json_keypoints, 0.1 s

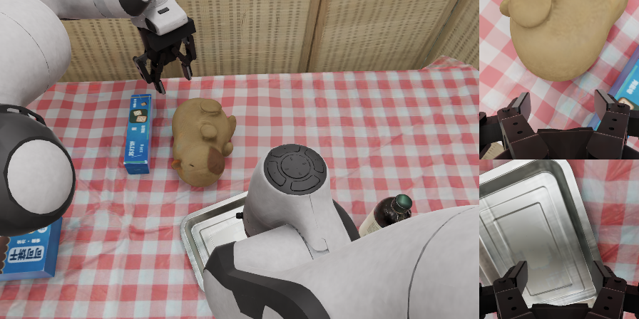R 382 -37 96, 7 8 -99, -99 -11 -8, 62. L 740 167 136, -18 -15 -97, -66 75 1, 62. Camera 152 -11 775, 52 2 -85, 5 -100 0
{"right": {"points": [373.2, -46.1, 214.9, 422.4, -32.7, 98.8, 341.2, -41.4, 92.3]}, "left": {"points": [761.3, 184.3, 252.7, 712.9, 197.6, 136.2, 767.2, 136.1, 135.5]}}

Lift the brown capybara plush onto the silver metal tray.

{"right": {"points": [390.2, -31.4, 232.4, 443.2, -25.5, 117.4, 364.3, -4.3, 111.3]}, "left": {"points": [761.3, 184.5, 252.6, 713.0, 197.4, 136.1, 767.1, 136.2, 135.5]}}
